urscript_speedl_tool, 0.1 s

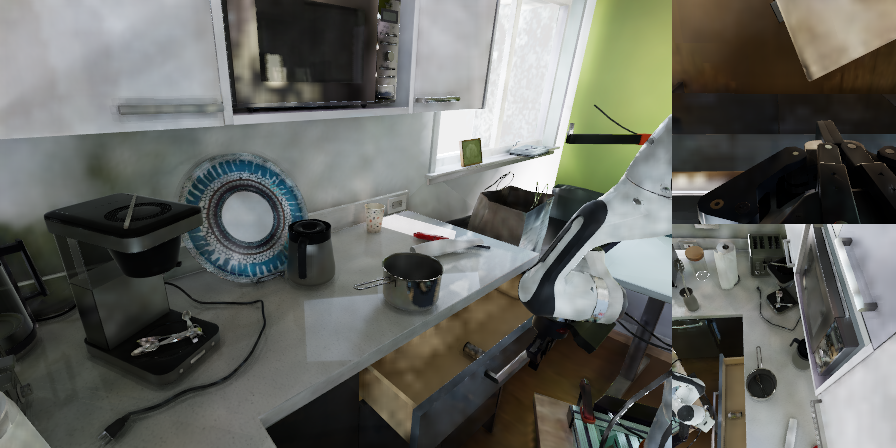R 502 652 692, -7 100 6, -79 -2 -61, 0. Camera 561, 0 36 93, 100 0 0

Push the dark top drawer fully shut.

speedl(in_tool([-0.070, -0.002, 0.003, 0.02, -0.10, 0.01]), a=5)
rq_move(254)
